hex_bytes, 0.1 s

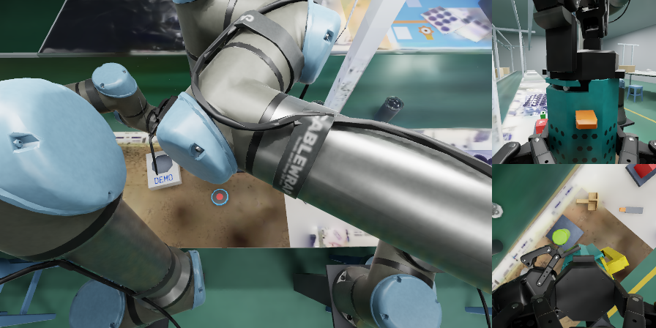R -53 439 287, 0 100 0, 67 0 -74, 69. L -44 516 282, 93 0 -37, -37 0 -93, 69. Camera 749, -1 91 41, 100 1 0

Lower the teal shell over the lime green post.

800800800805802698AC28007FC800800800800AB0
